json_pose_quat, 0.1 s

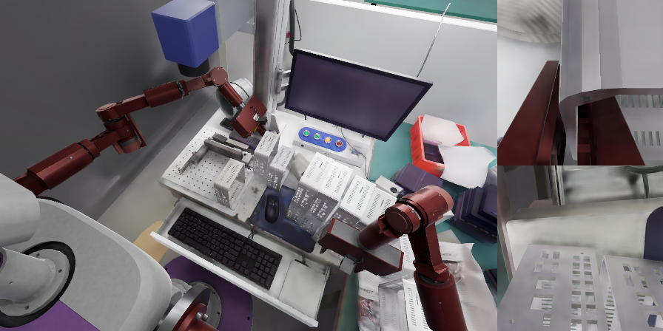R 321 -418 126, -1 2 -100, 7 100 2, 92. L 655 -53 133, 1 -72 -70, -100 -2 1, 3. Camera 75 -249 789, 52 25 -81, 44 -90 0
{"right": {"position": [0.321, -0.418, 0.126], "rotation": [0.006, -0.035, -0.999, -0.011], "gripper": 0.092}, "left": {"position": [0.655, -0.053, 0.133], "rotation": [0.277, 0.660, -0.642, 0.273], "gripper": 0.003}}

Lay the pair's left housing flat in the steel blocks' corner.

{"left": {"position": [0.653, -0.039, 0.135], "rotation": [0.278, 0.678, -0.618, 0.286], "gripper": 0.000}}
